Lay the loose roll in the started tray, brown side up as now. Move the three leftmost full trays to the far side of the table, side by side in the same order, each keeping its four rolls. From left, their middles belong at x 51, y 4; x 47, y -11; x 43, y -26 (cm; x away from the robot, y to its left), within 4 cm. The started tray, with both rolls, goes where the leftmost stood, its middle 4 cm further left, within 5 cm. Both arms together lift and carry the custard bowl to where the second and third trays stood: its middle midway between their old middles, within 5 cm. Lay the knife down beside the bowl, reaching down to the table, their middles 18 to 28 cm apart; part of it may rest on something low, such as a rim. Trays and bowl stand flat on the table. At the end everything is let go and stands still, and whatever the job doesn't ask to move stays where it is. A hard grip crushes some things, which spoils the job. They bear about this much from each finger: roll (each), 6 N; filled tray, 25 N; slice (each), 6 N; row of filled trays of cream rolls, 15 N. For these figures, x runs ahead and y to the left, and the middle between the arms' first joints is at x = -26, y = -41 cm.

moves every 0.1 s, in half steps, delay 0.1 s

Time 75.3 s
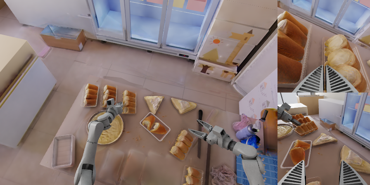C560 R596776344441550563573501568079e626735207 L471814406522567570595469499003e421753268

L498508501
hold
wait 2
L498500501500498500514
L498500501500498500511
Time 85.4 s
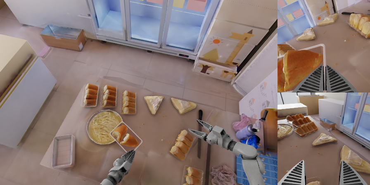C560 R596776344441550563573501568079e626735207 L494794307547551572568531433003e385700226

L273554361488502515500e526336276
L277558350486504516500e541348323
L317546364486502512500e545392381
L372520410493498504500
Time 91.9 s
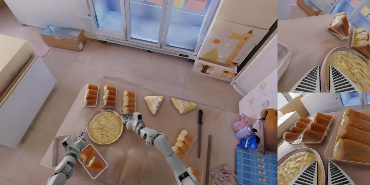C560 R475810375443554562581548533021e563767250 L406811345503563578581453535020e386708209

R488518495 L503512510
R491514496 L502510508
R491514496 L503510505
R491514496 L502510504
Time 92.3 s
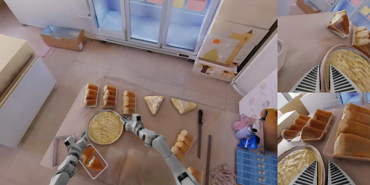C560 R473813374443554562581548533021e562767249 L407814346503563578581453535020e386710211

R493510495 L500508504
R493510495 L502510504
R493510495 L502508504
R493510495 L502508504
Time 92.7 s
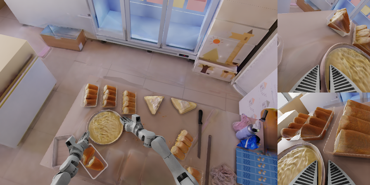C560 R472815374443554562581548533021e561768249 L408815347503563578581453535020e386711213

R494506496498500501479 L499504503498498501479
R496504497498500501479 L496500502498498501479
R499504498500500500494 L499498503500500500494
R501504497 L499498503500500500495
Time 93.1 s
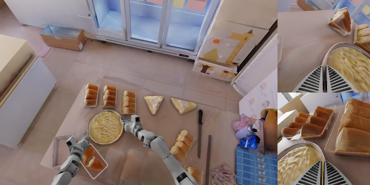C560 R471816373443554562581548533005e561768248 L408816347502563577582454535005e386712213

R501504497500500500495 L500498500500500500495
R501504497500500500495 L500500500500500500495
R501504497
hold
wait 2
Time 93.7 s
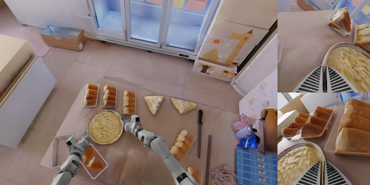C560 R471816373443554562581549533005e561768248 L408816347502563577582454535005e386711213

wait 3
R500480500 L500476500
R500458500 L500454500
R498430501 L501438497
R496418502 L499434494
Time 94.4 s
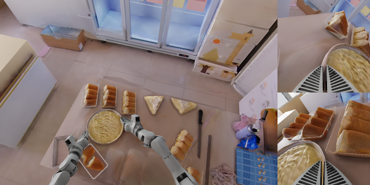C560 R472811373444555562582548532005e561767249 L408808348502563578582454535006e385708211

R495424503 L499444494
R496438504 L501460493
R496460504 L499482494
R496476504 L500496496
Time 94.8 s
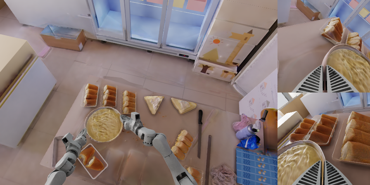C560 R472801372444555561582547533005e559767250 L408798348502563578582454535006e386704207

R496484504 L500504496
R496484506
R496484506
R496484506
R496486504
R497490504
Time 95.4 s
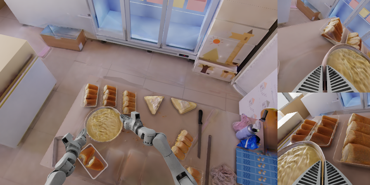C560 R471800373443555562582548533005e559767250 L408799347502563578582454535005e386704207

R499494503
hold
hold
hold
R521496478500504500496 L517498485500504500495
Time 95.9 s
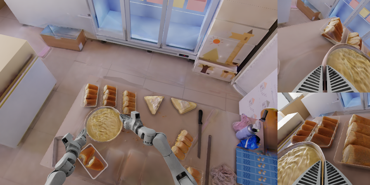C560 R471799373443554562581548533005e560767249 L408799347502563578582454535005e386704206

R541494457500506500496 L535494471500506500495
R562504428497508499496 L554492455500510500495
R575506413497510499495 L564492445500512500495
R579508404497512499495 L569494441500512500495
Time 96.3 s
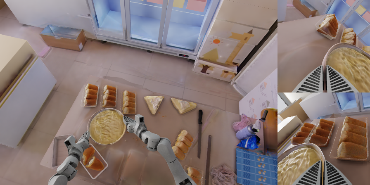C560 R482795363446553566583549528005e564769237 L418797340507563577584454530005e387702201

R579508404497512499495 L568494439499512498495
R579510404497510499495 L569494441499512498495
R578510402496510497495 L569496441500512500495
R578512402496512497495e537470374 L569498441500510500495
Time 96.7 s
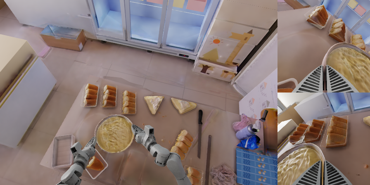C560 R498794346452553570585549521005e572768215 L432796328514563576586454522005e390699194

R577514403497512499495e539458368 L568498443500510500495
R577516403497512499495 L569498445500512500495
R576518401496510497495 L569500445500512500495e519496466
R576522401496510497495 L569504445499510498495e520500468
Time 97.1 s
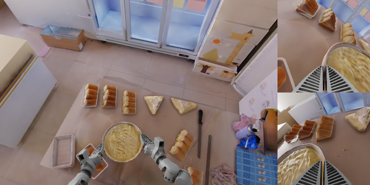C560 R513794330458553574586549514005e581757191 L446796317520563575588454515005e392697189

R576524401496512497495 L569506445501510497495
R575528400496512497495 L569510445502512499495
R574528398496510497496 L568510448502510499495
R574530398495510498495 L571510449500510500495
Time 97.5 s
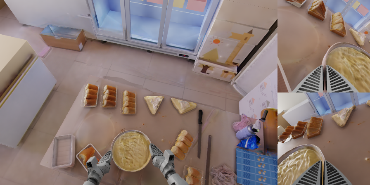C560 R529797313464553577587549507005e588737170 L461799305526563573588454508005e395698184

R572528399496512500495 L569508450500510500495
R568534403496512500495e492376435 L566512453502510499495
R566538404495510498495 L564518454502510499495
R553544422495508498495 L550526466502508499495
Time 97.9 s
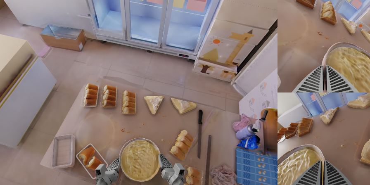C560 R543800297471553580587549500005e590717157 L475803294531564570589454502005e396701183

R538550438497506499495 L537530479502506499495
R518556464 L519538497
R506562481 L505544506
R496550493 L498534514
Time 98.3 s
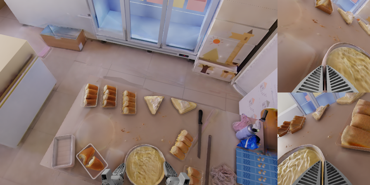C560 R548810290473553580587549496005e587711155 L480812289534565568589454500005e398707183

R496538497 L496522515e513526494
R496520497 L498506514e510514493
R497512495 L497500508
R498508492 L498498505
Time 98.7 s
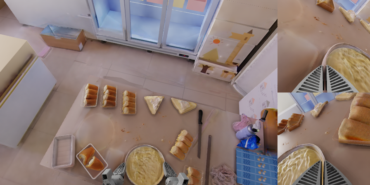C560 R548814290473553580587549496005e586715156 L480815291534564569589454500005e399711183

R498508492 L500498504
R498508492 L499498503
R498508492 L499498503
R496506493
R497504495
R498504496
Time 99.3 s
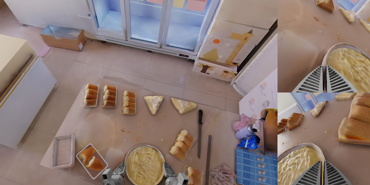C560 R548814290473553580587549497005e586715156 L479815291533564570589454500005e399711183

R498502496
hold
R499502498498498501516 L501498502500500500515
R499502498500500500516 L501500502500500500515
R500498500500500500514 L500500500500502500513
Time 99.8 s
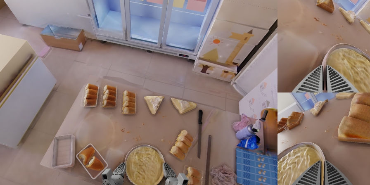C560 R548815289473554580587549497017e586715156 L479814292533563570589454500016e399711183

hold
L501504497
L503504496
L500504496
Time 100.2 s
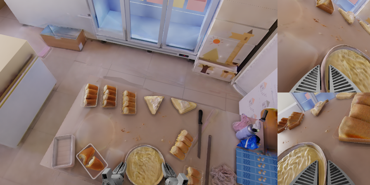C560 R548815289473554580587548497019e587713155 L479814292534563570589454499018e398709183

R516472501 L489482496
R531444500 L479460497
R538416495498500501525 L475440495
R537402488498498501525 L470434490
R518416491498498501514 L476446488
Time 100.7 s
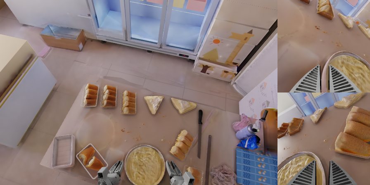C560 R557799291474553580588548497041e591704154 L473803293533563571589454498018e397699183

R506442495 L482460487
R522462522498502496500 L491478491
R539474543498504492500 L499494494
R557482570500504487500
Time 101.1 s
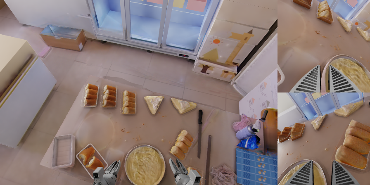C560 R562790294476555580589545495042e595699155 L470798292534563570589454499018e396690182

R572486589501506484500
R578490602501506484500
R577492604503504483500
R577498604503504483500
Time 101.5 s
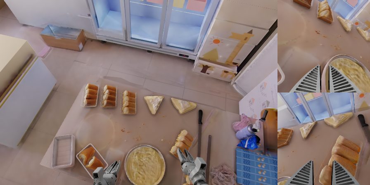C560 R578789312487558580593535490042e604713164 L470798292534563570589454499018e396690182

R580502605503504483500
R583506606502504481500
R583508608502506481500e545574598
R583510608504506480500e539564599
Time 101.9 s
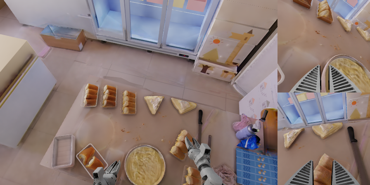C560 R595792331497560580596523486042e615728180 L471798292534563570589454499018e396690182

R583512606503506483500
R584516605503506483500
R584518605502506481500
R584516605502506481500
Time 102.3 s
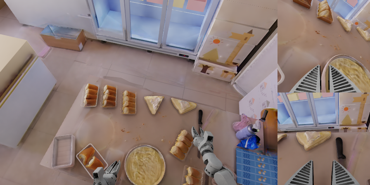C560 R611798349508560579598512481042e621737199 L470798292534563570589454499018e396690182

R587512606504506482500
R573504587504506485500
R556496571505504488500
R531490543504502494500
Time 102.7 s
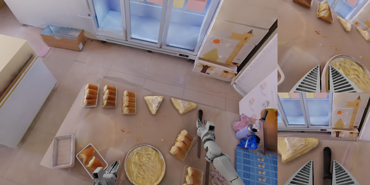C560 R624802365516559579598503478042e625740213 L470798292534563570589454499018e396690182

R513490521
R503494505
hold
hold
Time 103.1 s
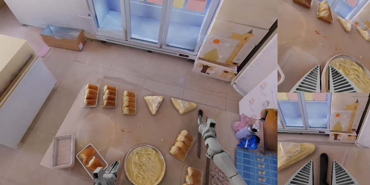C560 R626801367517558580598502478042e625741217 L470798292534563570589454499018e396690182

R501526506
R504550512
R505530513
R506518517
R503528514
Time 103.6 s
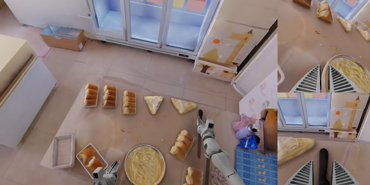C560 R626809368517558579598502478042e623743218 L471798292534563570589454499018e396690182

R504530512
R504520512
R502514508
R501510506
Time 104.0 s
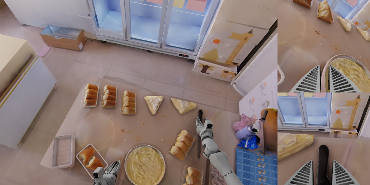C560 R627815370517558579597502478042e622746219 L471798292534563570589454499018e396690182

R500510504
R500510504
R500510504
R499508503
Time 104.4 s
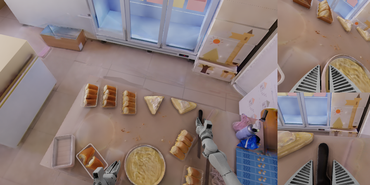C560 R627817370517558579597502478042e621747220 L471798292534563570589454499018e396690182

R499508503
R497508504
R497504504502500499460
R499500503502500499460
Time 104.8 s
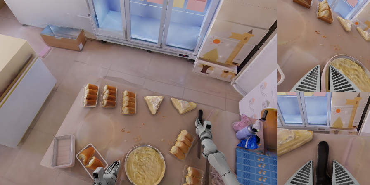C560 R627819370517558580597502478025e620747220 L471798292534563570589454499018e396690182

R499498503502500499476
R499498503502500499476
R499498503500498500476
hold
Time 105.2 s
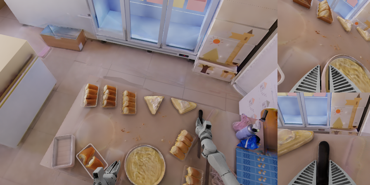C560 R626819370517558580598502478025e620748220 L471798292534563570589454499018e396690182

hold
hold
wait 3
R500478500
R500456500
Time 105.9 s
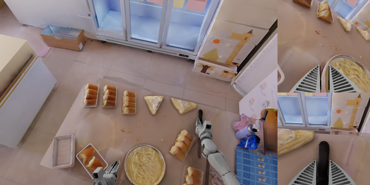C560 R627817371517558580598502478025e621746220 L471798292534563570589454499018e396690182

R498438496
R495434494
R495446494
R494462492
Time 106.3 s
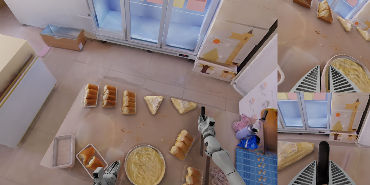C560 R627803371517557580598502478025e624743220 L471798292534563570589454499018e396690182

R495484494
R496500496
R497506495
R496504496
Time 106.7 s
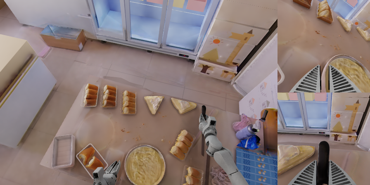C560 R627801371517558580598502478025e625741220 L471798292534563570589454499018e396690182

R496504496
R496504497
R498504496
hold
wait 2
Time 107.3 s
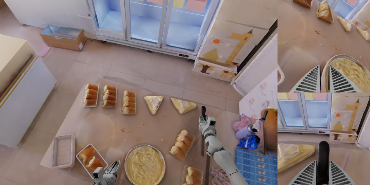C560 R627801370517558580598502478025e625741219 L471798292534563570589454499018e396690182

hold
R466492499500492500490
R433486496500484500490
R402480491500476500490
R387474490502472499490
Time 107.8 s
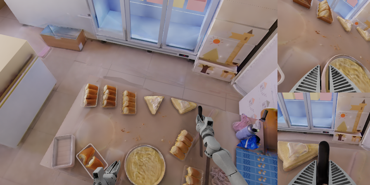C560 R615799369509558581599502488025e626740219 L471798292534563570589454499018e396690182

R381472490502470499490
R381472490501470497490
R381474490499470498490
R378472494502468499490e503500523
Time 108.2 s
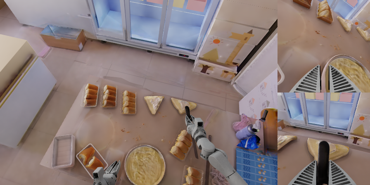C560 R591795367492558581600502508025e628737220 L471798292534563570589454499018e396690182

R378474494502468499490e500506527
R379476496502470499490
R381474499502470499490
R382474501504470498490
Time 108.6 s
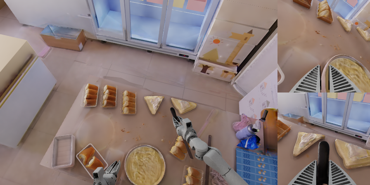C560 R565793364475559577596503529025e628738226 L471798292534563570589454499018e396690182

R383476503505468497490
R381478504506468499490
R382482506504470500490e466542553
R380486507504470500490e456548556
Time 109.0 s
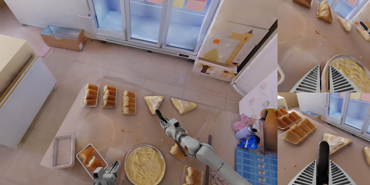C560 R541793361459559569587502550025e625742235 L471798292534563570589454499018e396690182

R377492506505470502490
R379498505504472503490
R382502506503472501490
R382502506504472500490
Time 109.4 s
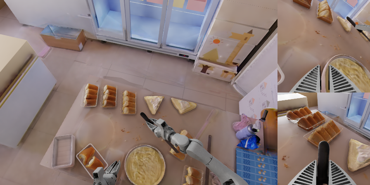C560 R516795359444559559574503567025e616750246 L471798292534563570589454499018e396690182

R382502506504472500490
R381504504503470501490
R394514508503474501490
R409524510504478500490e442520540
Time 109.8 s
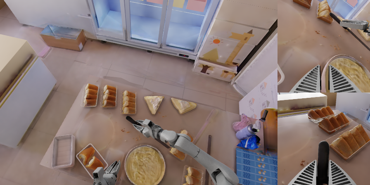C560 R493800357434559546559503581025e607754256 L471798292534563570589454499018e396690182

R437538509504486503490e456520515
R460552505502492504490
R485564505
R496566504
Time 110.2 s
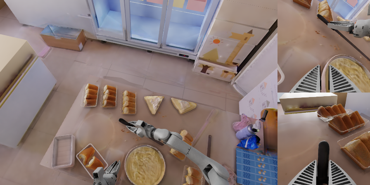C560 R485810358430558542553502585025e600757259 L471798292534563570589454499018e396690182

R499552503
R498538501
R496516502
R497506499
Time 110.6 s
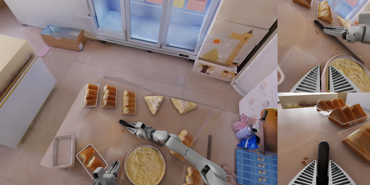C560 R485818358430557543553502585025e599758257 L471798292534563570589454499018e396690182

hold
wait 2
R498500501502500499518
R498500501500500500518
R498500501500500500517
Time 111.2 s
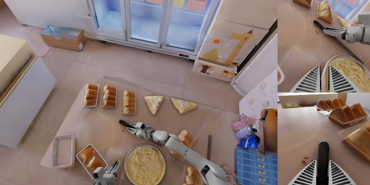C560 R484818358430557543553502585038e598759257 L471798292534563570589454499018e396690182

hold
hold
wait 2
R502466499
R504432498
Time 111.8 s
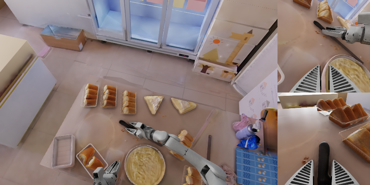C560 R484817357430558542553502585041e599758258 L471798292534563570589454499018e396690182

R511394499
R517380494
R515398495
R513424494e501494515
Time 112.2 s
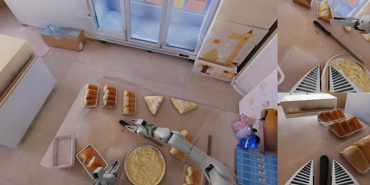C560 R486796357430557543553502585041e602756261 L471798292534563570589454499018e396690182

R507462496e495500507
R497490490
R496502493
R497500495
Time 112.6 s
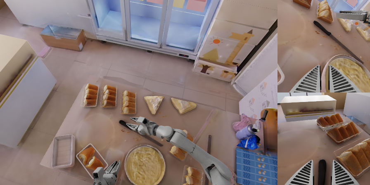C560 R487791357430557544553501585041e602755262 L471798292534563570589454499018e396690182

R497500495
R497500495
R498500496
hold
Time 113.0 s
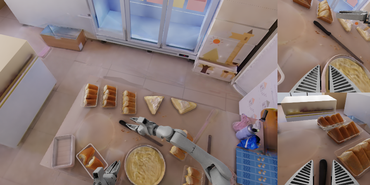C560 R487791357430557543553501585041e602755262 L471798292534563570589454499018e396690182

hold
hold
hold
hold
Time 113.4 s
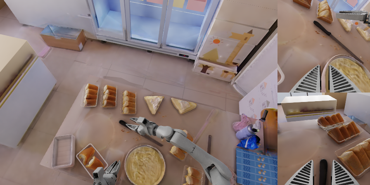C560 R487791357430557543553501585041e602755262 L471798292534563570589454499018e396690182

hold
hold
hold
hold
